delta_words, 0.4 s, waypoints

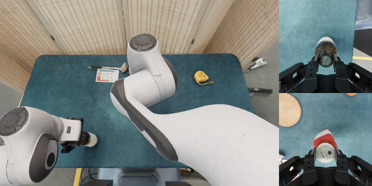R 6 619 267, 0 100 2, 0 2 -100, 37. L -272 657 77, 4 100 1, 1 1 -100, 28. Camera 852, -1 92 39, 100 1 0

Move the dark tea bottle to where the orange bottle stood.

R left 44 down 31 near 14 tipnear 1 cw 2 close 37 L left 11 down 3 away 4 tipleft 2 close 28
